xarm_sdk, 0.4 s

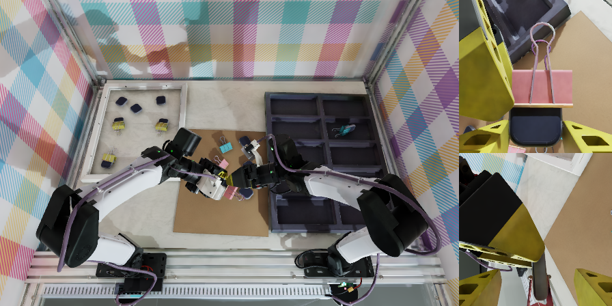R 212 4 148, -4 92 -39, 38 -34 -86, 53. L 208 41 140, -2 -70 -71, -75 48 -45, 38. Camera -167 10 960, 51 0 -86, 0 -100 -1
right.set_servo_cartesian([211.7, 4.0, 148.0, -114.3, -19.5, 11.3])
right.set_gripper_position(483)
left.set_servo_cartesian([207.9, 41.0, 140.1, -147.4, -32.5, -141.4])
left.set_gripper_position(347)

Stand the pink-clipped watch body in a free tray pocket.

right.set_servo_cartesian([197.4, 3.6, 139.8, -113.5, -14.9, 18.4])
right.set_gripper_position(489)
left.set_gripper_position(238)
